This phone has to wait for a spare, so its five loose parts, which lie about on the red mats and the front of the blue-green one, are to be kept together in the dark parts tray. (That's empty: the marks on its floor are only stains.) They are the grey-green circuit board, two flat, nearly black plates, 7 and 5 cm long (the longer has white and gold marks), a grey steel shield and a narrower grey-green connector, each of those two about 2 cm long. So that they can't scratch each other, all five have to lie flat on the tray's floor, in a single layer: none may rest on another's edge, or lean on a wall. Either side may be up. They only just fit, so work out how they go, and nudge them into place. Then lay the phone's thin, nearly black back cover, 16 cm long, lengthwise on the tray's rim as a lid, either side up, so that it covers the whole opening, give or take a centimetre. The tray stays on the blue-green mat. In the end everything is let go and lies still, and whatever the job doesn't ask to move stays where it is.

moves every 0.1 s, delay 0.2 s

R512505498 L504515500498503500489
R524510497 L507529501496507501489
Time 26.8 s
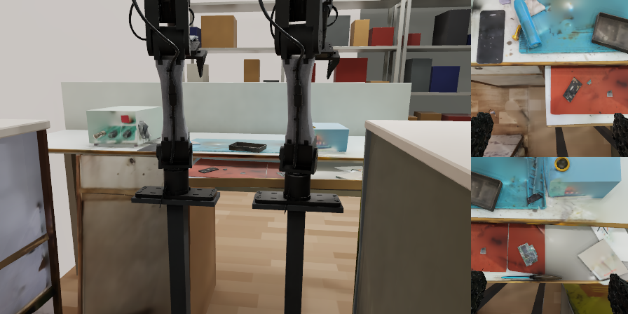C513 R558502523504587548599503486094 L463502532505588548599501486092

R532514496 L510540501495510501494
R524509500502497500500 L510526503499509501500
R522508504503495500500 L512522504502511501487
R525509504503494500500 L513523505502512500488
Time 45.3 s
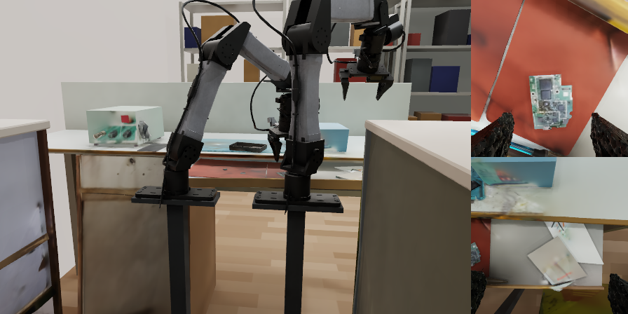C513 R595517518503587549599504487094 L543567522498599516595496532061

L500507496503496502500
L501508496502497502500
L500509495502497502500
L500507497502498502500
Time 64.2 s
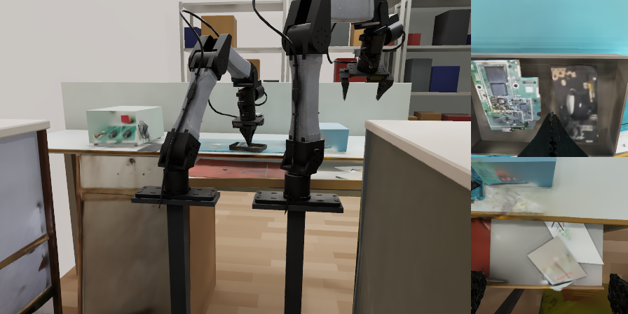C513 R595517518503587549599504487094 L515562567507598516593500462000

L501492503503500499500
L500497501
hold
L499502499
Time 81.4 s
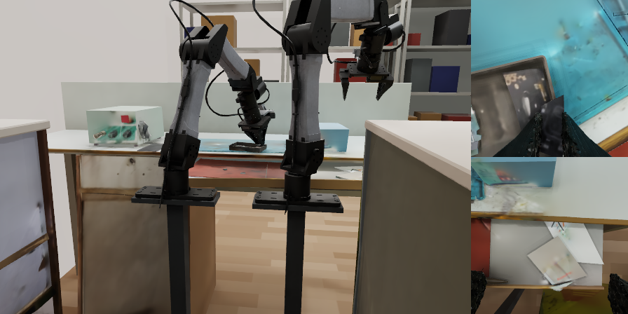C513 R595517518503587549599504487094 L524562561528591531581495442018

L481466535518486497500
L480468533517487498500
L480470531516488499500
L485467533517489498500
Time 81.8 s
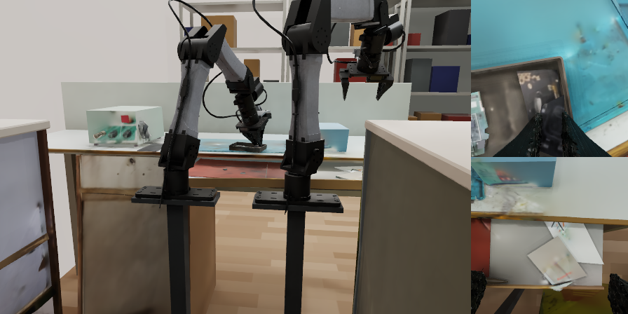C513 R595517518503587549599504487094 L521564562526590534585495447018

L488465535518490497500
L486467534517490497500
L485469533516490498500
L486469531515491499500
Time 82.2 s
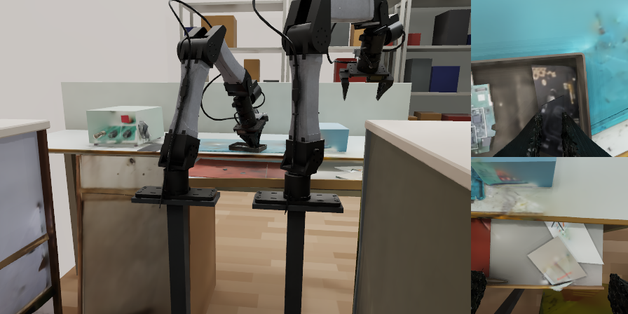C513 R595517518503587549599504487094 L520565564526590536587495450018

L487468529515492499500
L488468528515492499500
L488468528515492499500
L488468528515492499500
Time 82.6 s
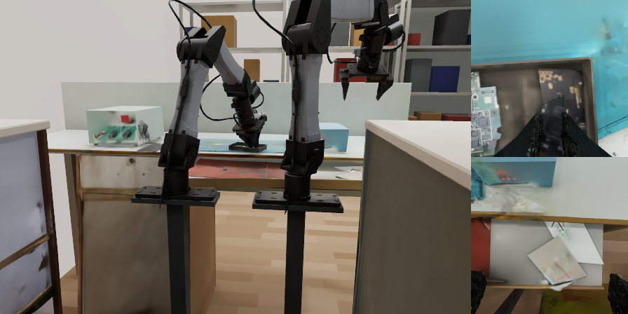C513 R595517518503587549599504487094 L520565564526589536587495451018

L488468528515493499500
L490469525514494499500
L496469521512496498500
L501473515510498498500
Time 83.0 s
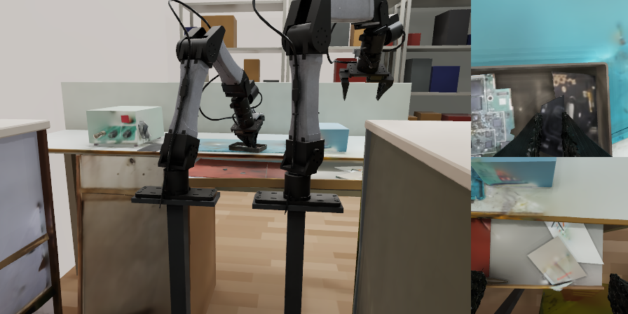C513 R595517518503587549599504487094 L516564567523588541589498455018

L504479510507499498500
L504487506504500498500
L504493504
L504496502
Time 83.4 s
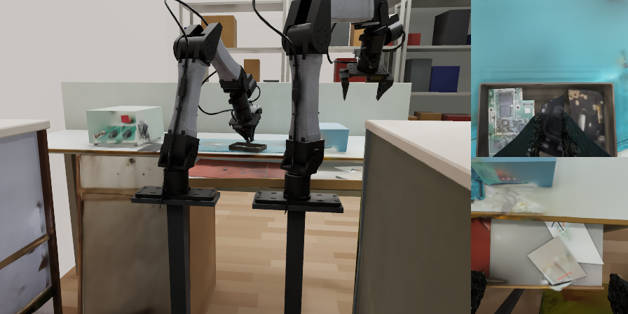C513 R595517518503587549599504487094 L516559571522585548591500458018

L504496502
L503497501
L503499500
L502501499
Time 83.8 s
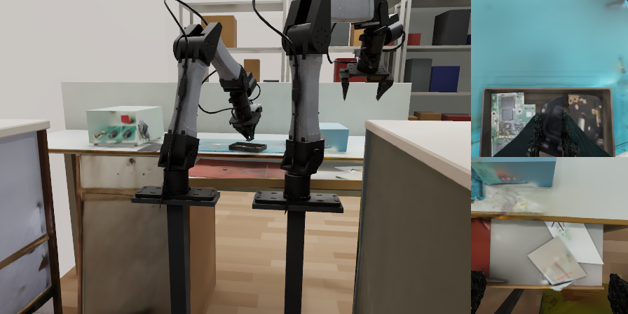C513 R595517518503587549599504487094 L516557572523584549591500458018

L501502498
L501502498
L501502498
L500502499
L500502499
L500502499
L500502499
hold
L503507497499503501500
L505511496498504502500
L505513496498505502500
L503516496497504502500
L503519496497504502500
L503522496496504502500
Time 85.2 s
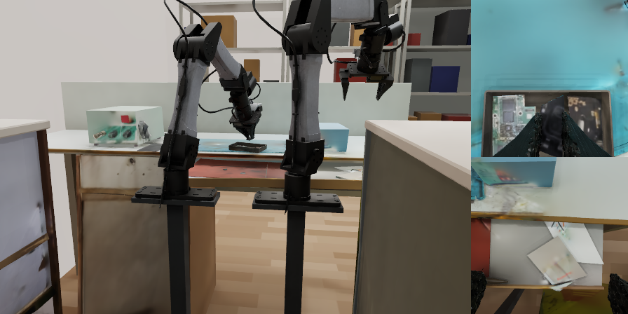C513 R595517518503587549599504487094 L516557572523584550590501457018

L503523496496504502500
L503526496495503502500
L503527496495503502500
L502526496495503502500
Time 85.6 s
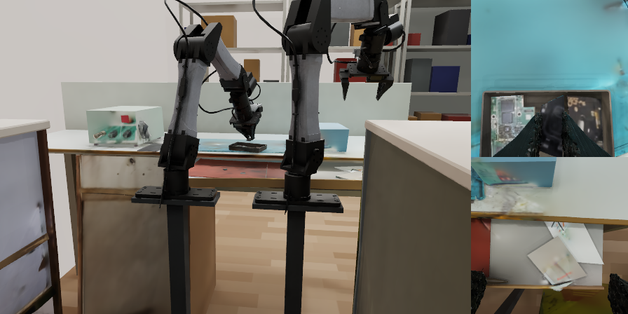C513 R595517518503587549599504487094 L516559572523584549590500457018

L503523496496503502500
L502520496497503502500
L502518497497503502500
L502518496497503502500
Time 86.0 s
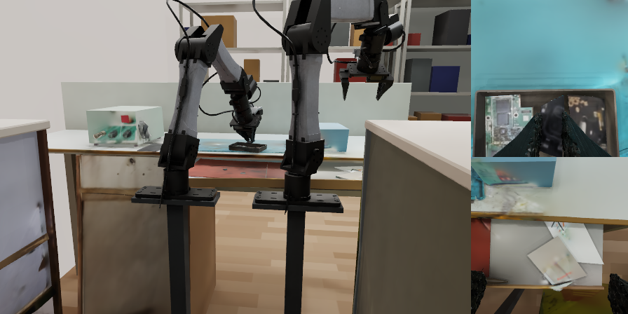C513 R595517518503587549599504487094 L517560572523585548590500456018

L502519496497503502500
L502519496497503502500
L501517495497502502500
L501512495497502501500
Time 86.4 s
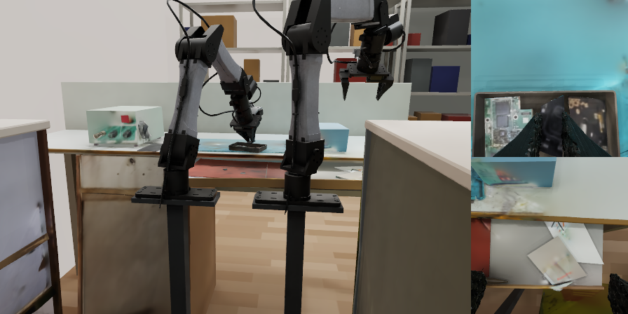C513 R595517518503587549599504487094 L517562572523585547590501456018

L501508495
L500508494
L500508495
L499508494
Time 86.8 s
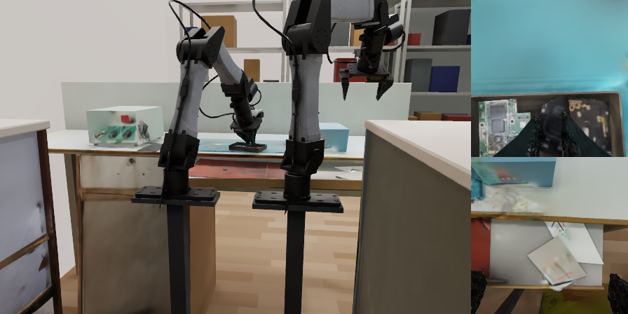C513 R595517518503587549599504487094 L517563572523585547589501455018

L499507494497500501500
L499507494497500501500
L499507494497500501500
L499507494497500501500
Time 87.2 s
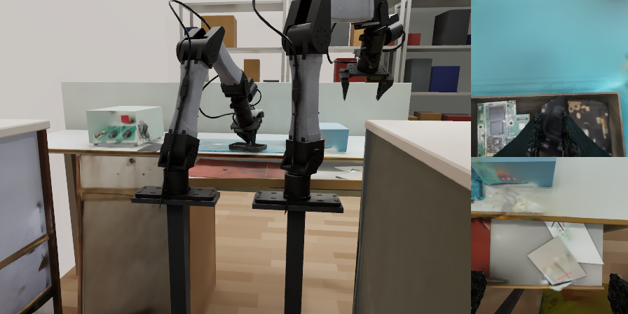C513 R595517518503587549599504487094 L517563572524585548589501454018

L499507494497500501500
L499507494497500501500
L498494493499500500500
L498481492501500499500
L498481493
L498481494
L498481497
L498476503505499498500
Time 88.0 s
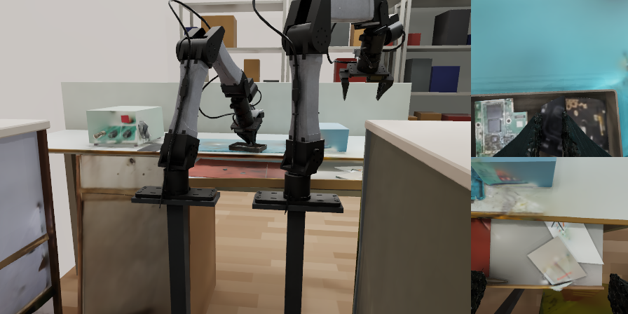C513 R595517518503587549599504487094 L517564569523586544589500453018

L499472508507499498500
L499472508507499498500
L499473508507499498500
L500475509507499498500
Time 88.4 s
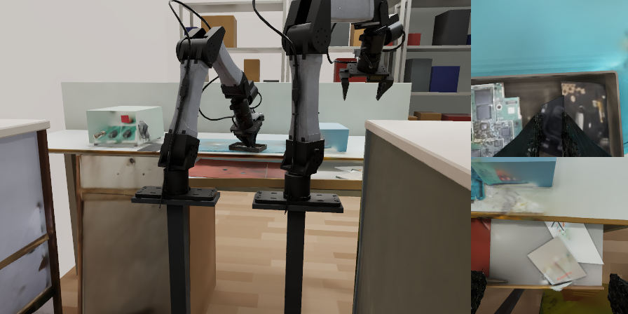C513 R595517518503587549599504487094 L517564568523587543588500453018

L500481509505499498500
L499490508504499499500
L500495507
L501496506
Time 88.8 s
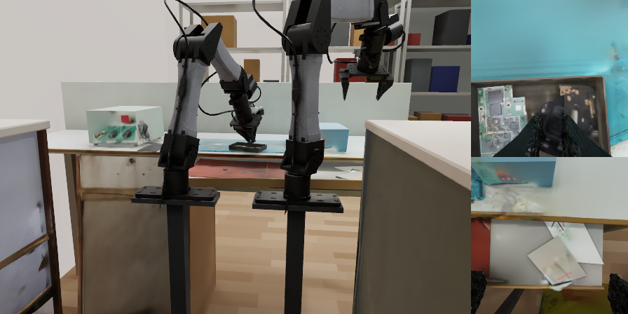C513 R595517518503587549599504487094 L517560569525585546588500453018

L501496506
L501496506
L501497504
L501498503
L501499503
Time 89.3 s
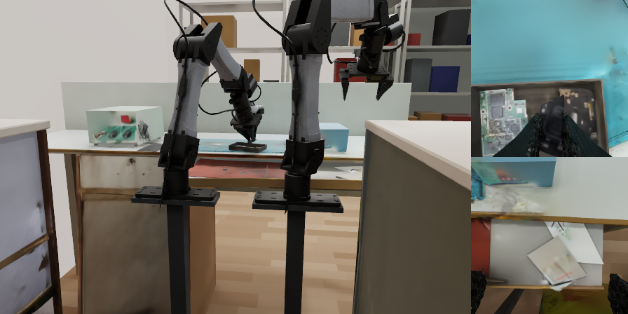C513 R595517518503587549599504487094 L517559569525585547588500453018

L500499502
hold
hold
hold
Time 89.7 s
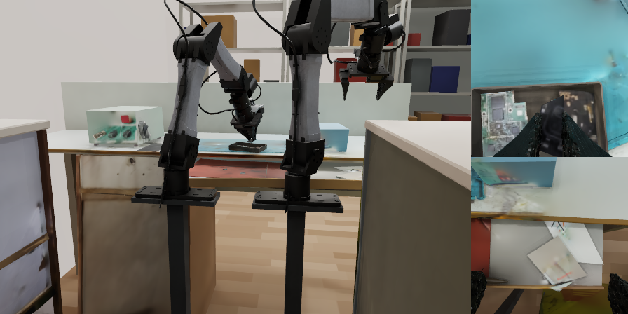C513 R595517518503587549599504487094 L518558570525584548588500453018

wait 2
L496505502499499501500
L493508503498498501500
L493508503
L494511503498498501500
L495514503497498501500
L495517502496499502500
L495519502496499502500
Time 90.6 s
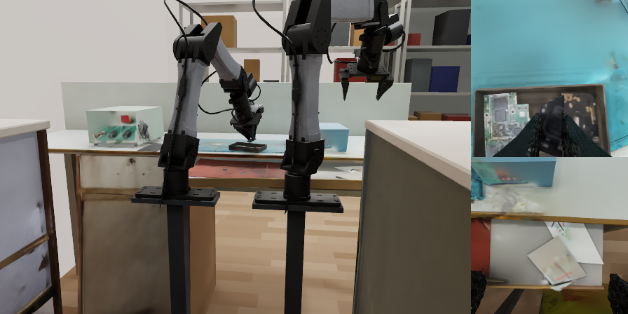C513 R595517518503587549599504487094 L517558570525584548589500454018

L495522502496499502500
L495524501495499502500
L495524501495499502500
L495522500495499502500
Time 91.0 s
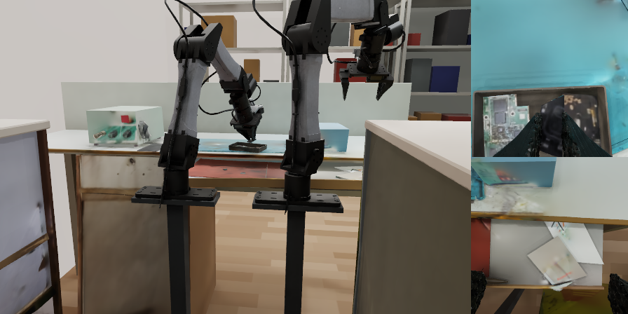C513 R595517518503587549599504487094 L517559571525584548589500453018

L495519500496499502500
L495516500496499502500
L495516500496499502500
L495516500496499502500
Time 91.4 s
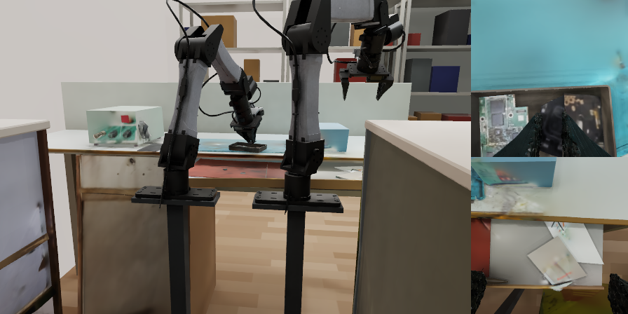C513 R595517518503587549599504487094 L517561571525585547589500453018

L495516500496499502500
L495514499497499501500
L497509499
L499503499
L500503498
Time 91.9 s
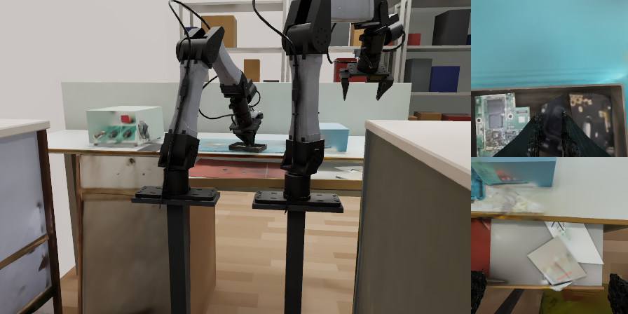C513 R595517518503587549599504487094 L516564571523586545589500454018

L500503498
L500503498
L500503498
L500503497
L499503497
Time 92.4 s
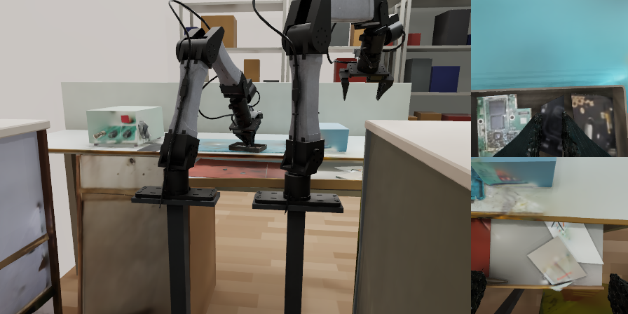C513 R595517518503587549599504487094 L516564571523586546589500454018

L499503497
L500503498
hold
hold
hold
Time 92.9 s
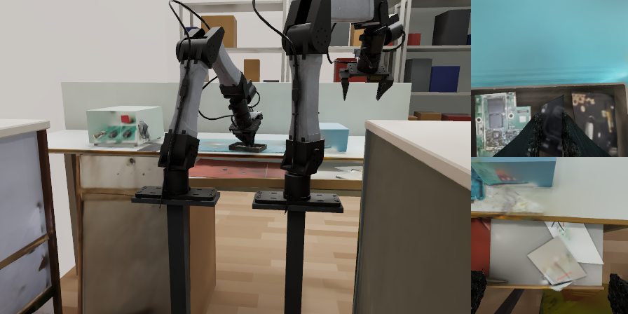C513 R595517518503587549599504487094 L516564571523586545589500454018

L500501499499500500514
L500501499499500500505
hold
hold
hold
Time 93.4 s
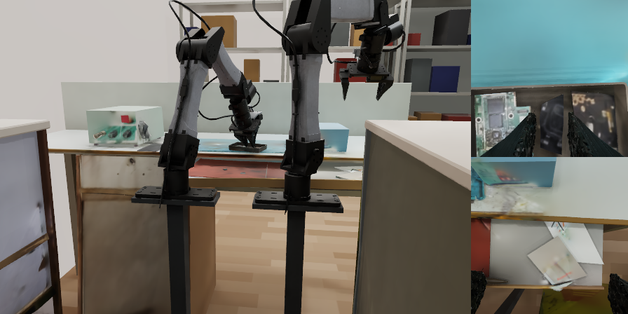C513 R595517518503587549599504487094 L516565571523586545589500454023

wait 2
L500487501502499499500
L501475502505499498500
L501467502507500497500
L501458503509500496500
L502450503510500495500
L501448502511500495500
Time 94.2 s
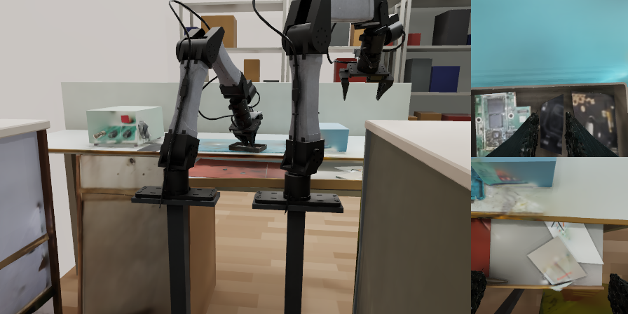C513 R595517518503587549599504487094 L516563571524585547589500454023

L493459488505505498500
L484469474499510501500
L481479470495512503500
L479487461492515505500
